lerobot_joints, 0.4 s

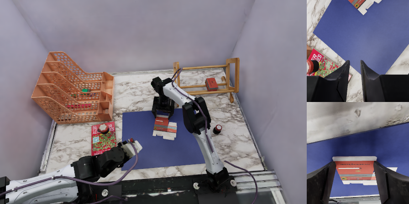R joints 25 140 120 -69 0 38, 393 -93 18, 0 1 -100, -22 -98 -1, 73. L joints -72 48 31 -20 -26 5, 160 92 136, 65 -53 -55, -75 -58 -33, 21. Camera -127 -18 934, 56 -2 -83, -7 -100 -2
{"right_j1.pos": 25.2, "right_j2.pos": 139.6, "right_j3.pos": 119.7, "right_j4.pos": -69.5, "right_j5.pos": 0.0, "right_j6.pos": 38.1, "right_grip.pos": 83, "left_j1.pos": -71.7, "left_j2.pos": 48.3, "left_j3.pos": 30.9, "left_j4.pos": -19.6, "left_j5.pos": -25.8, "left_j6.pos": 4.7, "left_grip.pos": 23}

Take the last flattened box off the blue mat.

{"right_j1.pos": 25.2, "right_j2.pos": 140.7, "right_j3.pos": 119.9, "right_j4.pos": -69.7, "right_j5.pos": -0.3, "right_j6.pos": 38.0, "right_grip.pos": 100, "left_j1.pos": -71.7, "left_j2.pos": 48.3, "left_j3.pos": 30.9, "left_j4.pos": -19.6, "left_j5.pos": -25.8, "left_j6.pos": 4.7, "left_grip.pos": 23}
